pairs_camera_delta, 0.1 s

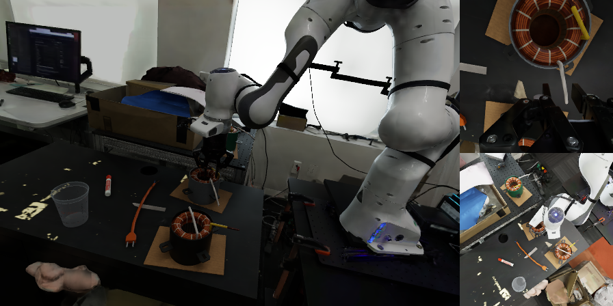R -66 72 772, -15 87 48, 98 6 19, 34. Camera 572, 16 -88 -44

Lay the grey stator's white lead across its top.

position x=+21 y=+3 z=-15 rotation rx=+2.1 ry=-5.6 rz=-1.5
